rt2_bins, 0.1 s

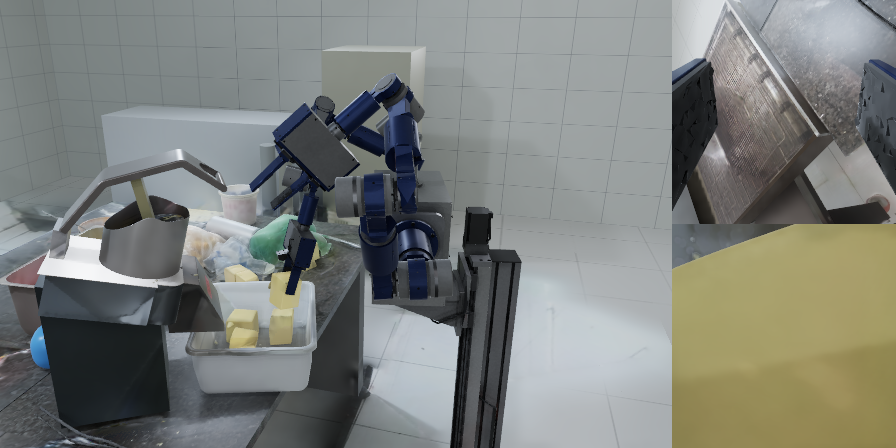R 384 -83 243, 26 9 -96, 34 -94 1, 67. L 352 357 651, 74 12 -66, -57 -38 -72, 52. Base. Head -24 42. Camera 151 1434 985, 6 -94 -34, -100 -6 0

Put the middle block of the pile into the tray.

0 132 130 123 128 127 125 70 128 128 128 128 128 128 100 128 128 128 128 128
